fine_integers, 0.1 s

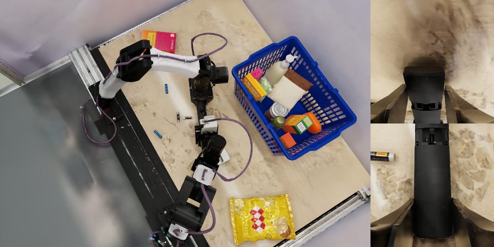R 304 -11 19, 35 80 -48, 92 -40 0, 38. L 352 97 20, -2 -1 -100, 91 -41 -1, 37. Camera 104 -206 1184, 12 21 -97, 86 -51 -1
30424,-1084,1883,-19333,-12647,-11451,3825,35220,9725,2043,-26324,-17075,341,3726

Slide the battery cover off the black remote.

30417,-1074,1891,-19328,-12657,-11454,0,35460,10313,2046,-26179,-17152,85,0
